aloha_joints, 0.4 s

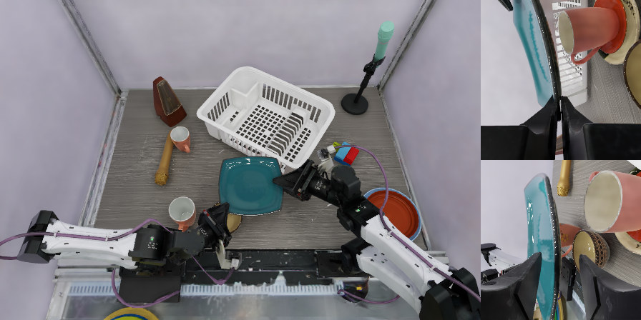R joints 27 44 19 8 -25 67, 202 -87 188, 58 77 -28, 5 -37 -93, 41. L joints -92 39 21 -8 -38 73, 123 70 188, 59 -73 -35, -23 27 -94, 5. Camera -168 14 966, 50 2 -87, 0 -100 -2
[-1.601, 0.689, 0.365, -0.134, -0.658, 1.268, 0.06, 0.466, 0.773, 0.332, 0.134, -0.428, 1.172, 0.46]

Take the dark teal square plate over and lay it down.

[-1.601, 0.689, 0.365, -0.131, -0.658, 1.268, 0.00, 0.481, 0.768, 0.325, 0.131, -0.399, 1.186, 0.28]
